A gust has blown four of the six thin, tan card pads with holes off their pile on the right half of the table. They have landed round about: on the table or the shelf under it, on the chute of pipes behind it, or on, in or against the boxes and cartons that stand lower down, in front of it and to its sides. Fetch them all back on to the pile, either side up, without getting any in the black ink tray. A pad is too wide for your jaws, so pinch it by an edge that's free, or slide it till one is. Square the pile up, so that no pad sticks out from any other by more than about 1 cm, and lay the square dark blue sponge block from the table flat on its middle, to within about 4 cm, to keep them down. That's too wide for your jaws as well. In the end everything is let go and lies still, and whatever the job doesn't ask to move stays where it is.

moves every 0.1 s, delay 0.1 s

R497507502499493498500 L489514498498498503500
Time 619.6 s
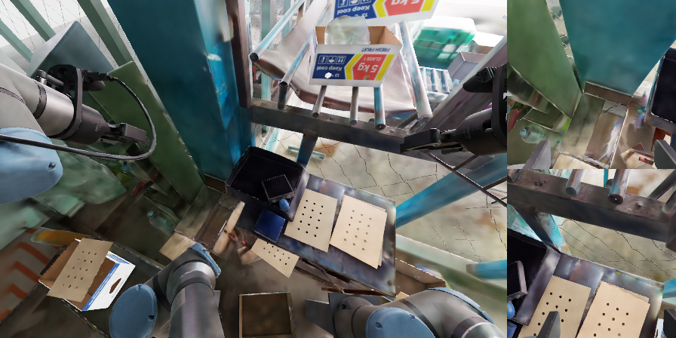C555 R595586320503588547600501492087 L416587335505588547600499491088

R494514505498487496500 L478527496497497505500
R490524508497479493500 L465544493495495509500
R488527509497476492500 L460549492495495510500
R487530510497473492478 L456555490494493511460
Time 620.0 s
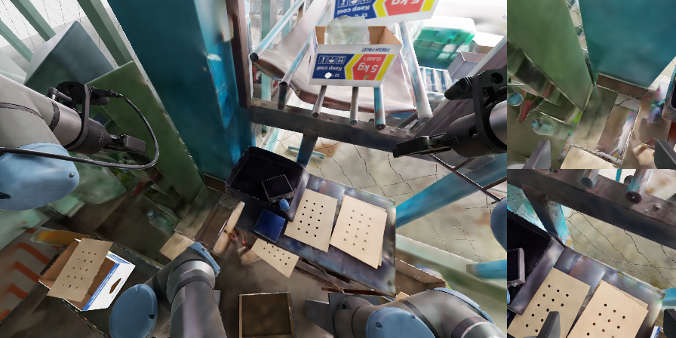C555 R592592323499590544599494514087 L406599334494590543600508496088

R487531510496472492478 L454556490493493511460
R488532511496471492479 L454558489493493511460
R488532510496471492494 L454558488493493512471
R488532510497471492500 L454558486493493512486
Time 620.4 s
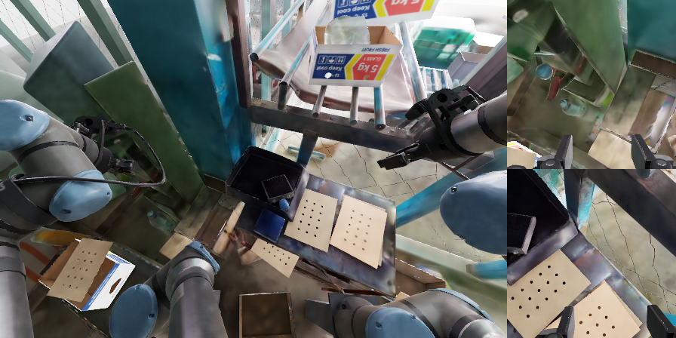C555 R588603326493592539587486548065 L389620330478591535597522503046

R488533509497472492500 L455558485493493512495
R489533510497471492500 L455558484492493511500
R489533510497471492500 L456558483493492512500
R490533509497471493500 L457557482492492512500
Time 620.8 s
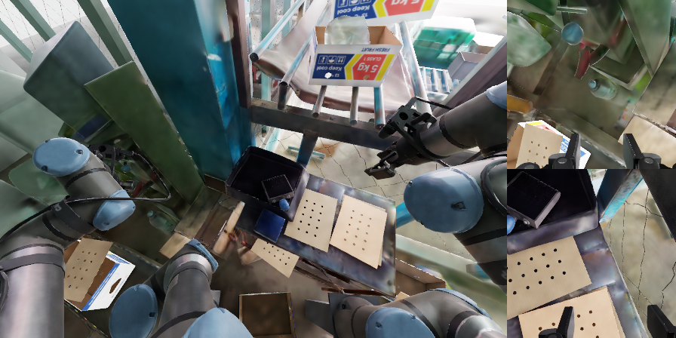C555 R584615330490594532562481576065 L373640325462589524592537509040

R490533509497471493500 L459556481493492512500
R490533509497471493500 L461552481492493510500
R490534509497471493500 L464549480493493510500
R490534508497471493500 L467545481493493510500
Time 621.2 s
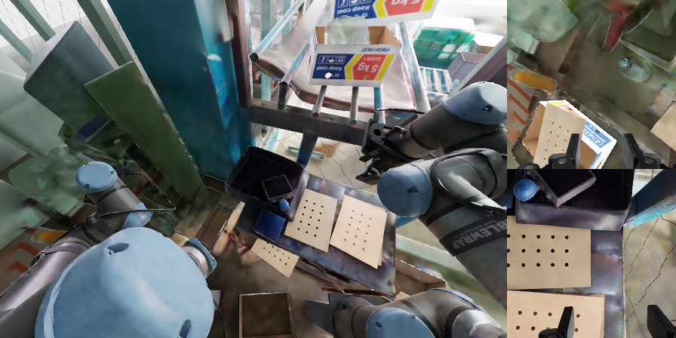C555 R580627333488596524530480593065 L358659318448585512585551514040

R491533508497471494500 L469544481493492510500
R491533508498471494500 L470543482493492509500
R492533508498471494500 L471542481493493509500
R492534508498471494500 L472542481493493509500
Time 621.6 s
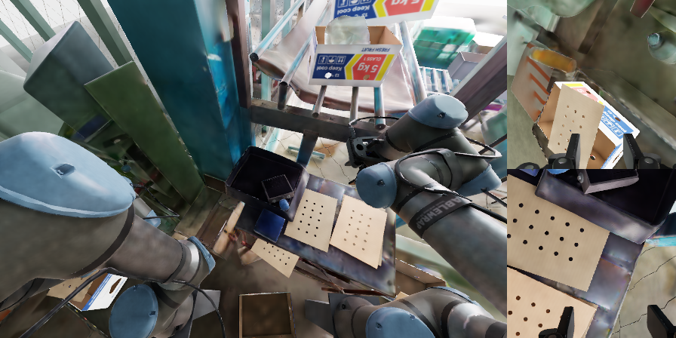C555 R577639336488598517493482598065 L347674312437578500577562517040

R492533508497470494500 L473543481493493510500
R492534508497470494500 L473545482493492510500
R493533508497470494500 L473545482493493511500
R493533509498471494500 L473544483494494510500
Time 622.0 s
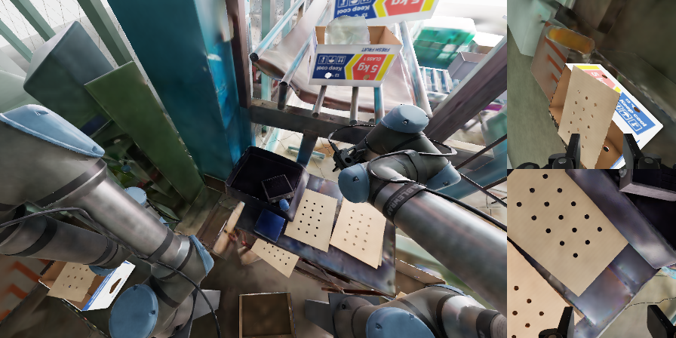C555 R574650339490599509457487589065 L337690305428569487566573518040

R494533508498471494500 L475543483495494510500
R493533508498471494500 L477540488496495507500
R494533508497471495500 L480538491497496506500
R494531509497472495500 L487523496498499503500
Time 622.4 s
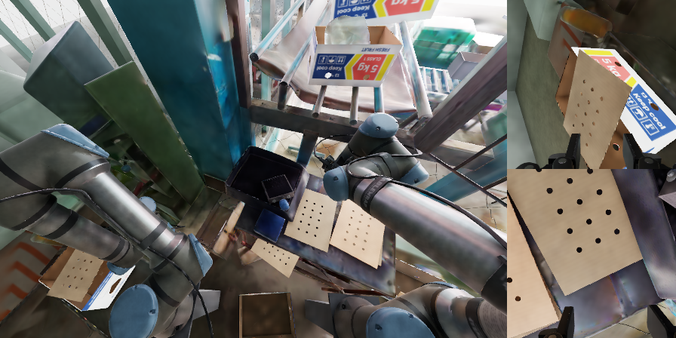C555 R572662342495600504427494568065 L329704301423560479558580517040

R495528509497474496500 L495510498
R495524513498479496500
R496522516499482497500
R498513512500490498500
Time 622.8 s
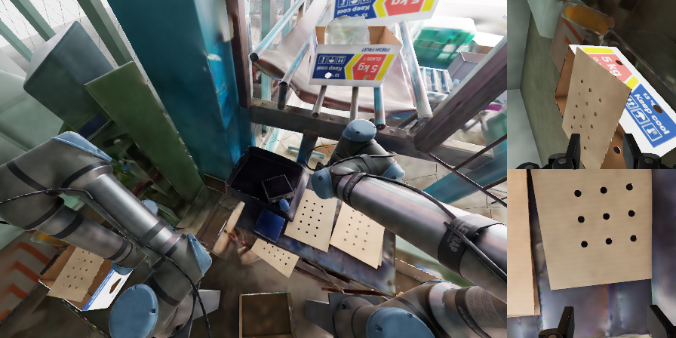C555 R570671346500600500411500545065 L327707300422559479557581517040

R499505506500495499500
hold
hold
hold
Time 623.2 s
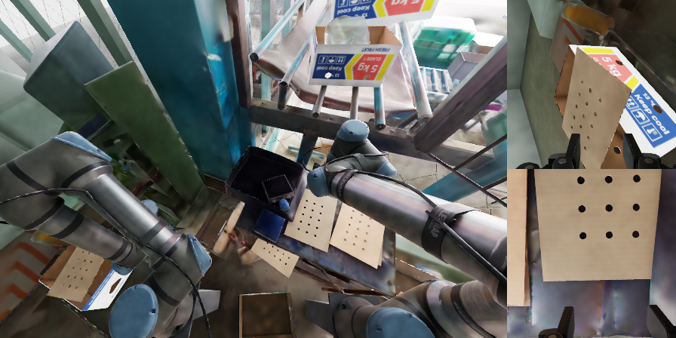C555 R570673347500600500409500541065 L327707300422559479556581517040

hold
R503508504 L497507499500502501500
R506516507 L493513499500505502500
R508528511 L488523498500509504500
R507532512 L486527497500511506500
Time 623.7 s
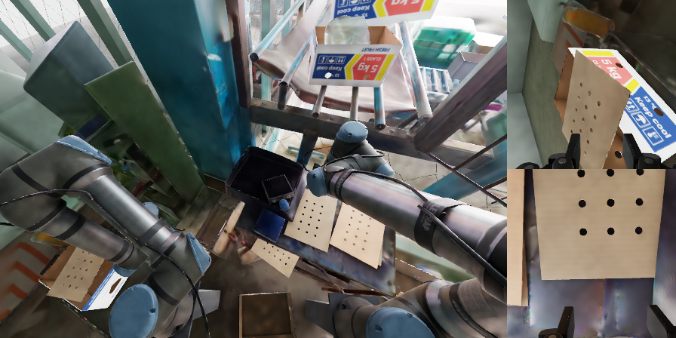C555 R572677349500600500409500541065 L325710300420557483555582514040

R505537509 L482536496499513507500
R503537506 L478540496499515508500
R501531502 L473543496499515508500
R501525500 L470542496499514508500
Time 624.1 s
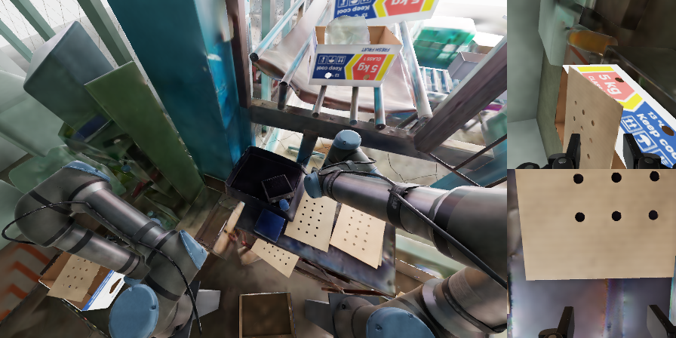C555 R573690352500600500409500541065 L318724299413549498548587504040

R500515498 L469532498499509505500
R500512497 L469521500500504502500
R499506496 L474509501
R498504494 L478505500
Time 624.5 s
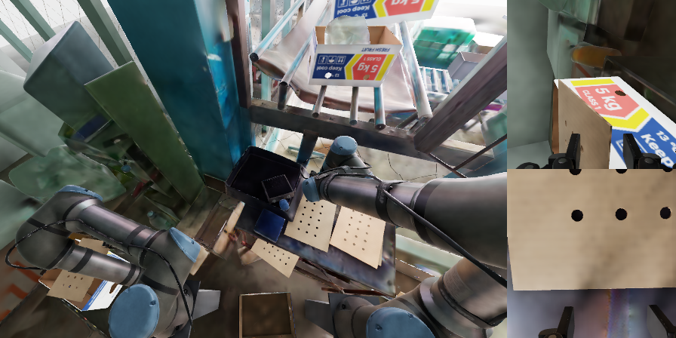C555 R573695352500600500409500541065 L307733299411545504545589500040

R496501490 L490497500499500500470
R495500488 L499492500499500500470
R494499487 L502479500498500500469
R494499488 L498470499498501500485
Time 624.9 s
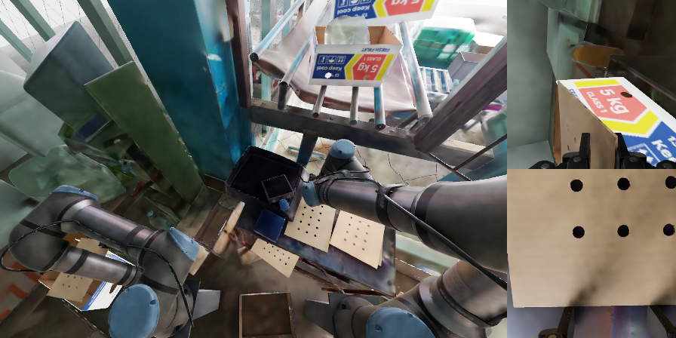C555 R571695348501600500409501541065 L305730299411545504545589500013

R496499492 L491461500497501500488
R499499497 L486459501497501500490
L490463501498501500492
L497470500499501500495
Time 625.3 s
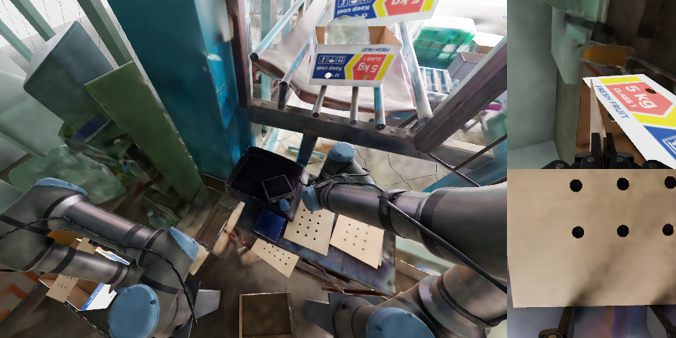C555 R570695346501600500409501541065 L301716299411545503545589496005

L504471499
L504466500
L503475500
L501489500
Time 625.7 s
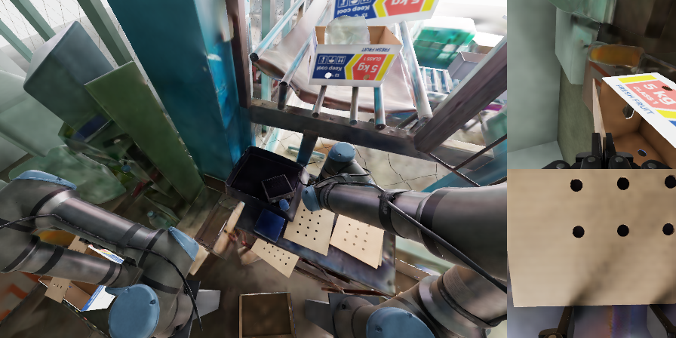C555 R570695346500600500409501541065 L302705299411545504545589496005

hold
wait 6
R498500495 L510487501497500499496
R495500490 L520474502495500497496
R492500482 L538462506491502495496
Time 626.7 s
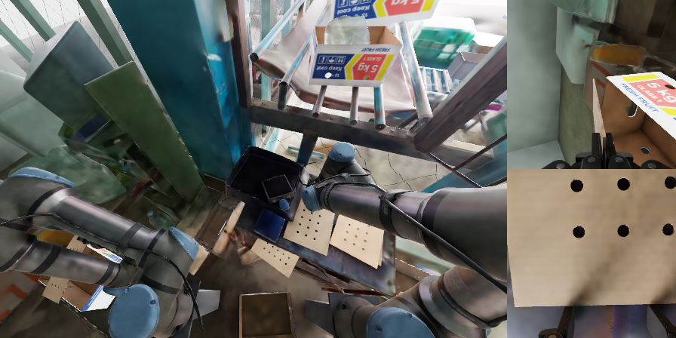C555 R570695344500600500409500541065 L306701299411546503546588493004

R490500479 L548462508489503493496
R489501475 L559463511487505493496
R488501474 L562463512487506493496
R488500473 L564466516488508493496
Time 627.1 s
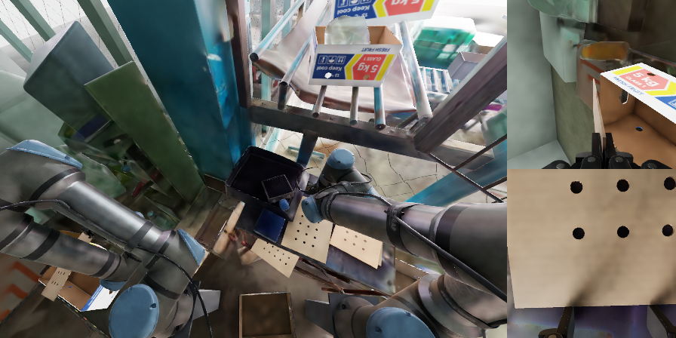C555 R566695336500600500409500541065 L325688302416554500553582478004

R488500473 L564467520488510493496
R489500476 L564470523490511494496
R491501479 L564471525491513496496
R493500485 L565473525493514497496
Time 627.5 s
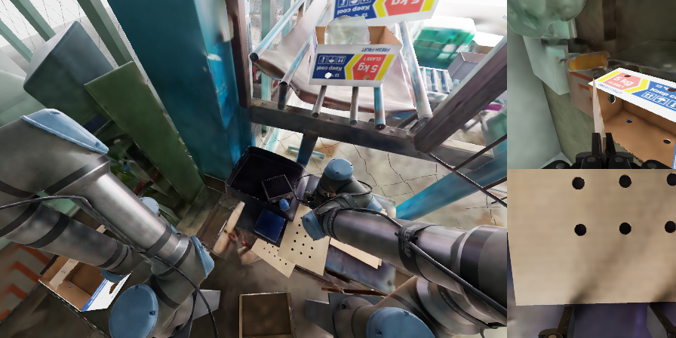C555 R562695328500600500409500541065 L348677310420560503555574460004

R495500489 L565474525493515497496
R498497496 L566474523494516497496
R500494500 L566473522495518498496
R503478501499501501500 L567473520497519498496
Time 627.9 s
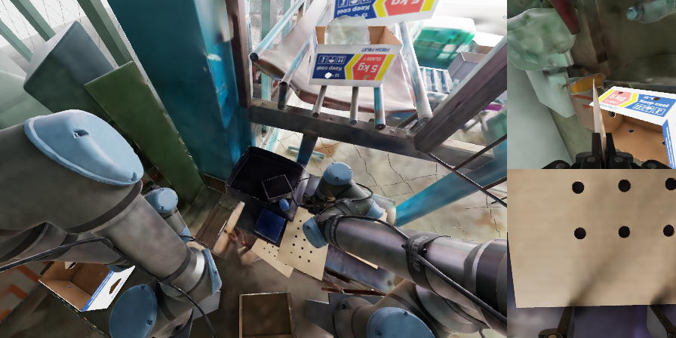C555 R561694325500600500409500541065 L371668318424564513547568444004

R503464501499502501500 L567473518498520499496
R513463485494510499500 L568473515500521498496
R521474470489517497500 L568472513500523499496
R530486457484523496474 L569472511501524498496
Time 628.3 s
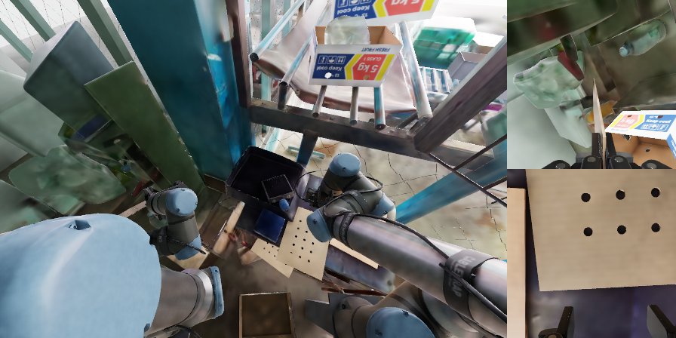C555 R565683321501600493413505550065 L396659324431566532532566432004

R530490455484524496474 L569473509502525498496
R531493453483524495475 L570473507503526497496
R530493452484524494490 L570473504504527497496
R530494450483524494500 L571474501504528496496
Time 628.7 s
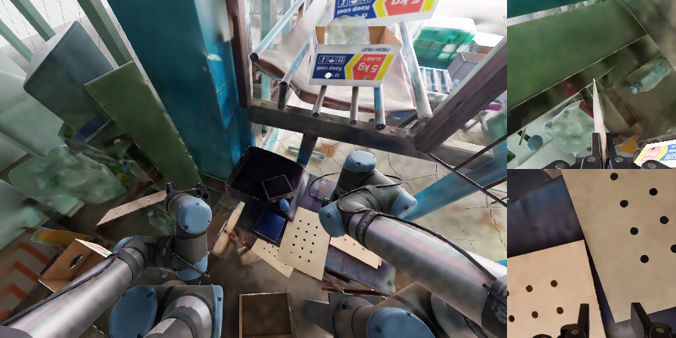C555 R576680304502596472432522570039 L421649326447566553512567427004

R530494449484525494500 L571475499504528496496
R530494447483525494500 L571477496503528496496
R530494448483524494500 L571478494503528496496
R528494448483524494500 L571480492503529496496
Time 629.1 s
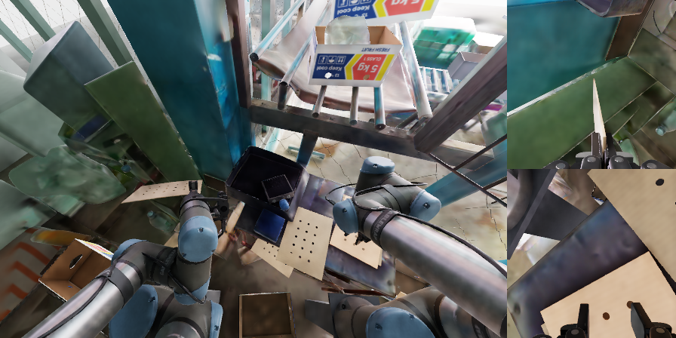C555 R587677286497588453458542581039 L446641325472566570490570430004

R527495448483524494500 L570481491503529495496
R524495448484525494500 L570484489503529496496
R523496449484524494500 L569486487502529495496
R521497451484525494500 L570490486502529496496
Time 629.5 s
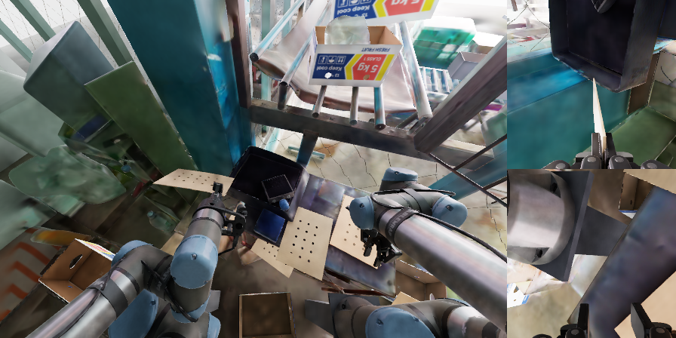C555 R596675267487578439487560579039 L471635321503564577470574440004

R520498452483525494500 L569492486501529496496
R519500454484525494500 L569496485500529496496
R518501455484525495500 L568497485499529496496
R517503456484525495500 L567500484499529496496
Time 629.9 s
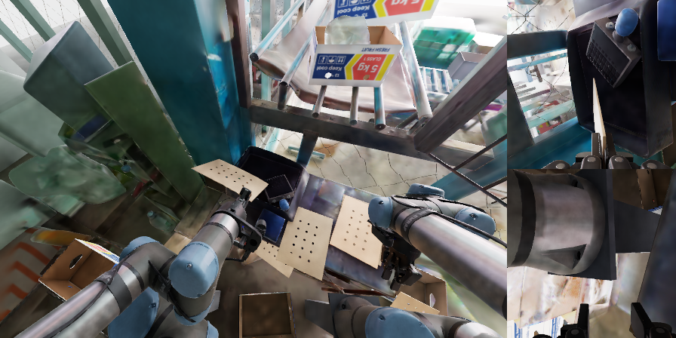C555 R603675251472566431514574566039 L496634315534563570454576454004

R515504457484525495500 L567501484499529497496
R513506459484525495500 L566505483499529497496
R512508460485525495500 L566506483499529497496
R511510460485526495500 L564509482498529496496
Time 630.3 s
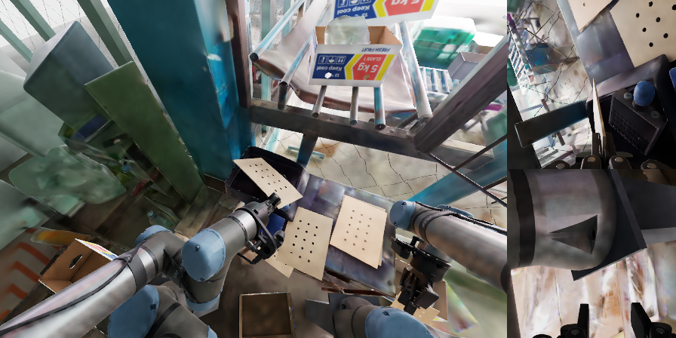C555 R608677236453555431536583542039 L520635309559562552443577471004

R511512462485525495500 L563510483498529496496
R509514462485526495500 L561513483498528495496
R508517463485526496500 L560515483498528495496
R507520464486526495500 L559518483498529495496
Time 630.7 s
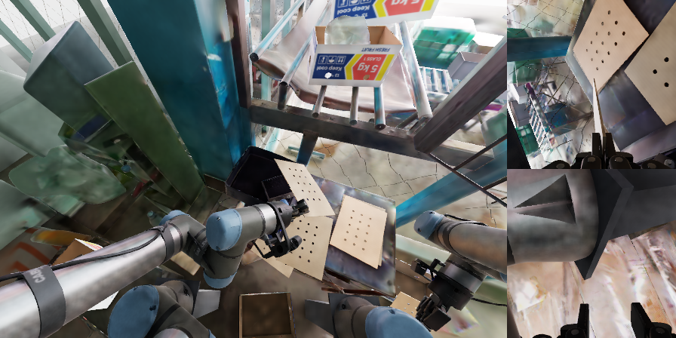C555 R611682222435546440550586512039 L542639303576559526441580490004

R507522466486526496500 L559520483498529495496
R507524467486526495500 L559523483498529494496
R507526467486526496500 L559525483498528494496
R507530469485526496500 L557529483499528493496
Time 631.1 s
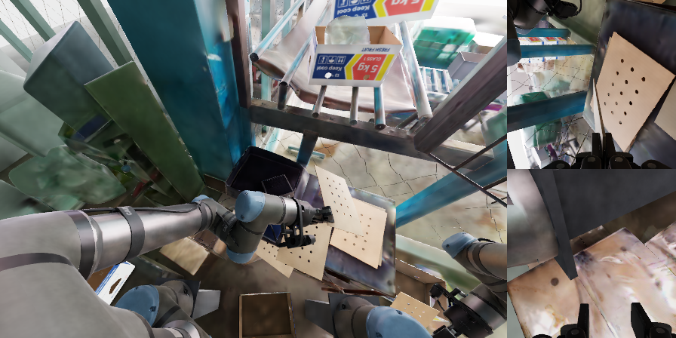C555 R614690210420542456554582480039 L563647297584554495447584509004

R507531470485526496500 L556532482499527493496
R505521481490517498500 L535522488499517495496
R502509491496507499500 L516510494499507498496
hold
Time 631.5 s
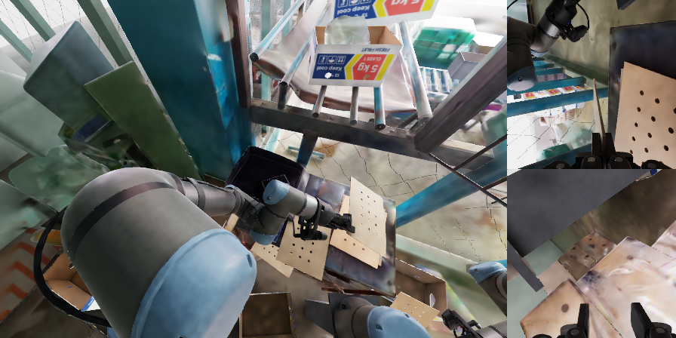C555 R616698202413539470549576458039 L577655292584548475456588519004

hold
hold
hold
R504512491495509499500 L508517495500504499496
R509524482489518497500 L516534491500508498496
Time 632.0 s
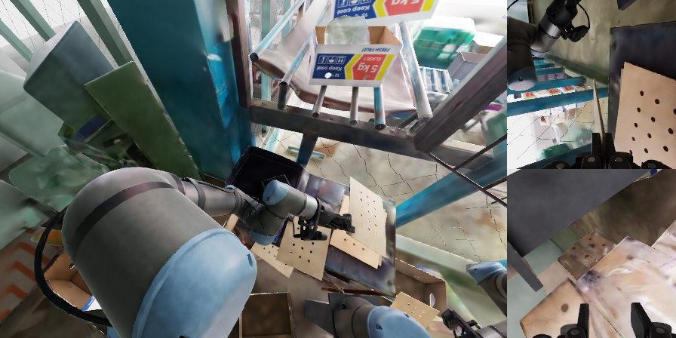C555 R616698202413539471549576457039 L577656292584548474456588519004

R514535475485526497500 L515543492500507498496
R516536477484525497500 L507539497500503499496
R520538479484525498500 L500529500
R523538481483525498500 L500523501
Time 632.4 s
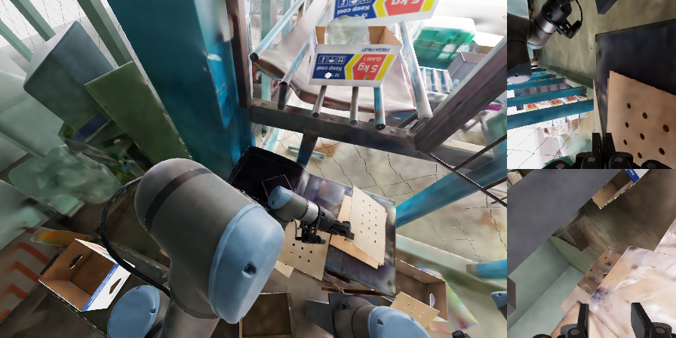C555 R621711193408539491534563430040 L581671290583547469458588522004

R527540483484526500500 L498517502502500506514
R530540484484525500500 L496518504503499512506
R535543487483525501500 L495520504505499516517
R538543489482524501500 L495521504505499516505
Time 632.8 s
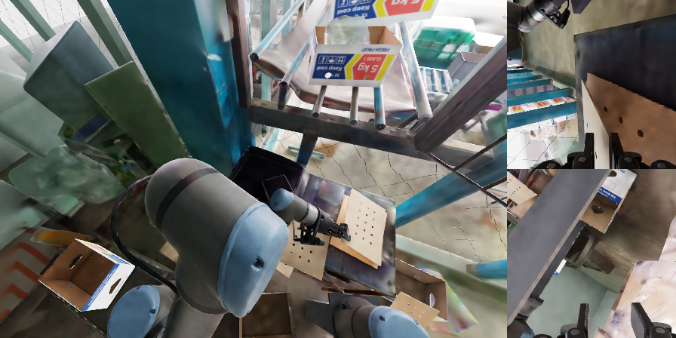C555 R632725187409540512509546412040 L579678291577557471448582524011

R544545492482525502500 L497523502505499516519
R547545494483524502500 L499523502505499516510
R553547499483524503500 L496514503503499510517
R555547502482523504500 L492505505501500504508
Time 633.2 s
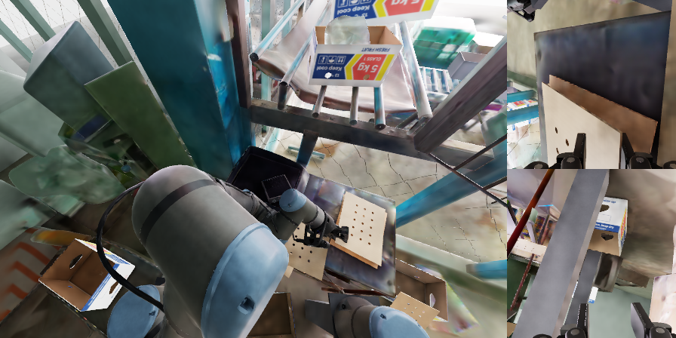C555 R649741185415543530480526406040 L578686292565572476433569528031

R558547507481523505500 L486498507500500499510
R558545510481522505500 L483499508
R560543516481520504500 L484482506502501500500
R560540520481519504500 L487466503503502500500
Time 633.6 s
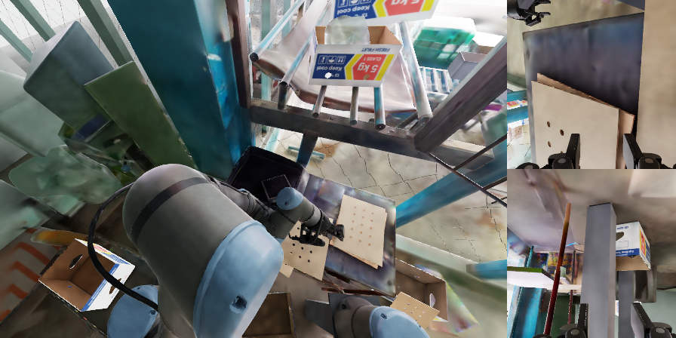C555 R671758188422547542454502411040 L573685294565572476434569528041

R561536526479517504500 L489467495511507500500
R561534530479517505500 L487482490518512500500
R560530536478515504500 L486496485524516501500
R558528539478515504500 L487499485525517501500
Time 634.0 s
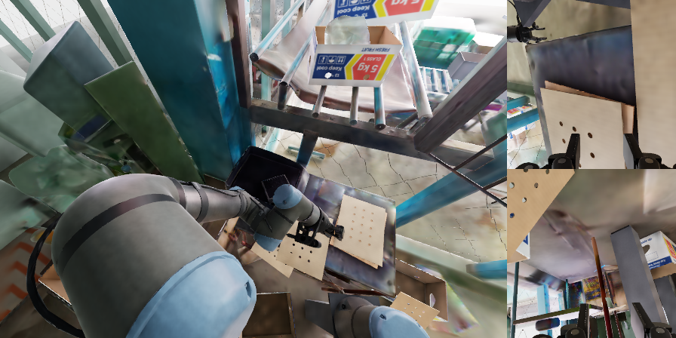C555 R693770197429554544437478426040 L568676291562576482438562548041

R551523541479513502500 L487502484525517501500
R547521541482512502500 L487502484525517501500
R535519538486509501500 L486503484525517501500
R529519534490507501500 L487503484525517501500
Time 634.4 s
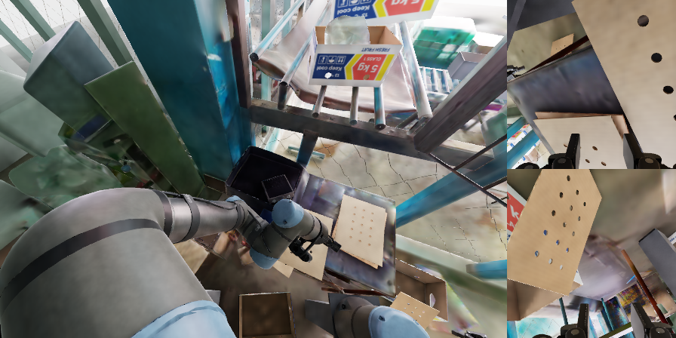C555 R711777212433563541428460443040 L563677286559581494451542577041

R514512520495503501500 L487503484525518501500
R506506509 L487502484525518501500
L487502484524518502500
R499502500 L487502484524517502500
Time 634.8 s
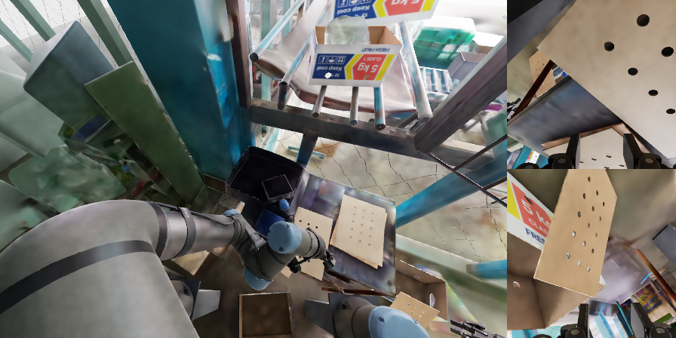C555 R715780217434564540427457447040 L558679280558581506470514594041

R499502500 L487501484524517502500
R499502500 L486500484525517502500
L486499483524518503500
L486499483524518503500
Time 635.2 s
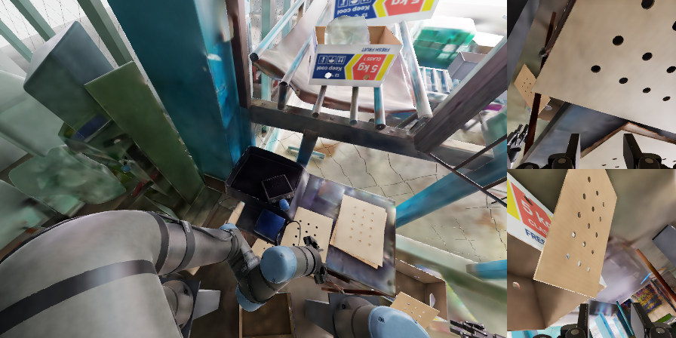C555 R715780217434564540427457447040 L553679274558579518491484598041

L486498483524518503500
L486497484525518503500
L486496484524518503500
L487496484524517504500
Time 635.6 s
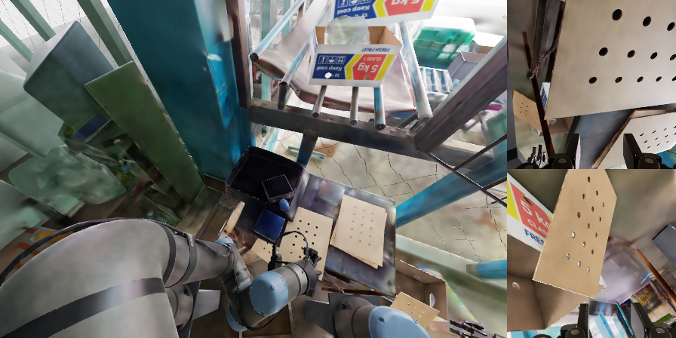C555 R714780217434564540427457447040 L548678269561574528514455588041

L487497484524517504500
L488498484525517504500
L488499485524518504500
L489499484524517505500
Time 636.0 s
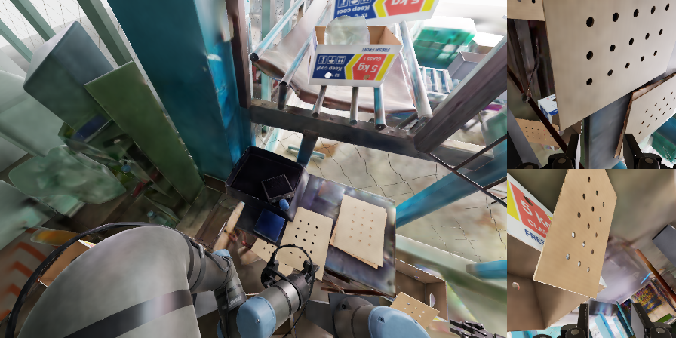C555 R715780217434564540427457447040 L544677263565567537533432566041

L489499485522516505500
L490499486521515504500
L491503489517512503500
L493507490515510503500
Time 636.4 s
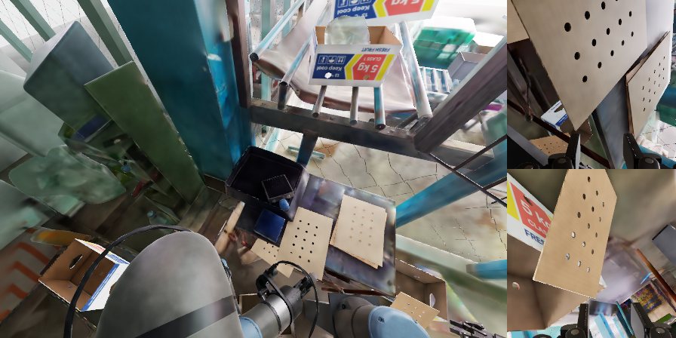C555 R715780217434564540427457447040 L540676258569560541546420538041

L496507494508506502500
L498503498504503501500
hold
hold
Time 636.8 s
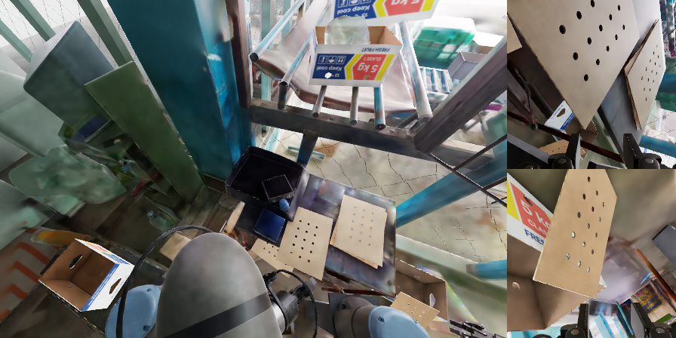C555 R715780217434564540427457447040 L539678257570558542549418530041

hold
hold
R507510508497496499500 L500507500501500499500
R514519516495491499500 L501513500501500498500
R520531525493486499500 L502522502503500496500
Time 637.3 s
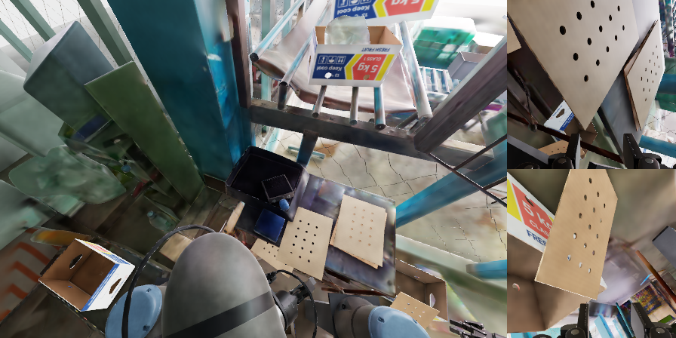C555 R717783219433565535429456445040 L539680257571557542549418529041

R520534527492485500500 L504525504503500495500
R511537525493487500500 L507530510505501492500
R501537521494489500500 L511531515506502490500
R487529511497494500500 L515524520508505485500
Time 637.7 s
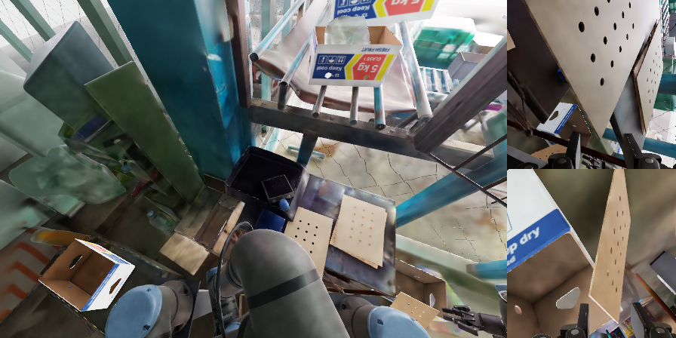C555 R721796228428568517439452438040 L541689260576548544541412524041

R481521505 L517516521510507482500
R481511499 L513507516510510481500
R488505499 L508504509509511482500
R492493492504497501467 L503500504507511484500
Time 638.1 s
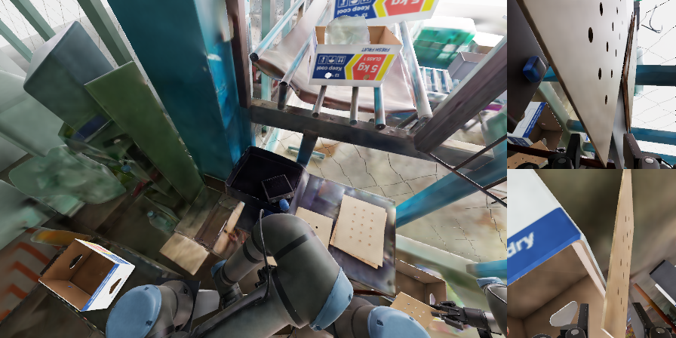C555 R715802229428568515441450437040 L546693265589524539522403510041

R493483485507493503467 L502500502506510485500
R488471468512486505461 L501500501504508488500
R481467456513482505476 L500500500504506489500
R486466466510487503490 L500499500503504492485
